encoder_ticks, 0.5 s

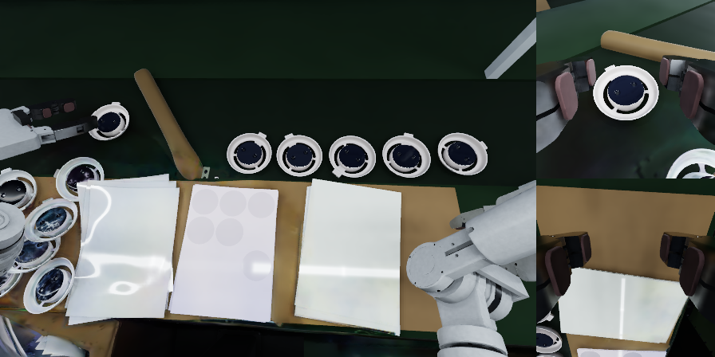R joints 156 -80 -61 -86 140 -144 -148, 371 -611 127, -2 0 -100, -100 0 2, 101. L joints -142 -94 38 -81 -14 101 73, 760 473 114, 68 -48 -55, -59 -81 -3, 101. Camera 280 -169 825, 35 6 -93, 4 -100 -5
3821,1142,1350,1068,3646,404,370,101,428,974,2477,1121,1891,3202,2874,101

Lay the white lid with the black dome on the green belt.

done
